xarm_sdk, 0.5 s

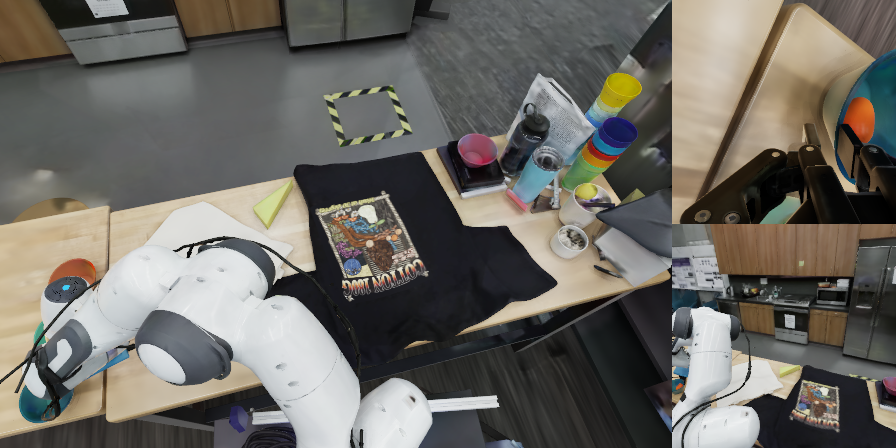R 241 639 59, -26 39 -89, -49 73 46, 21. Camera 3 42 1092, 48 -6 -88, -12 -99 0
arm.set_servo_cartesian([241.4, 639.0, 58.7, 152.3, 0.1, -146.1])
arm.set_gripper_position(204)

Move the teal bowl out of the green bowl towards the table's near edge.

arm.set_servo_cartesian([228.0, 669.4, 106.0, 170.6, -1.5, -161.8])
arm.set_gripper_position(558)
